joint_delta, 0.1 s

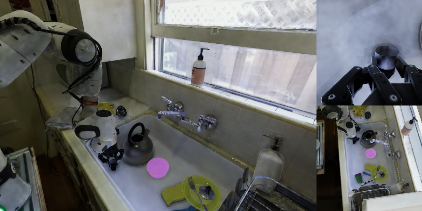R joints 11 55 11 -132 46 192 85, 393 104 -156, 1 2 -100, 91 -41 0, 39. Camera 173 -534 559, 58 67 -47, 76 -65 1

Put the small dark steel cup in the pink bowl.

R497511498510495501499461
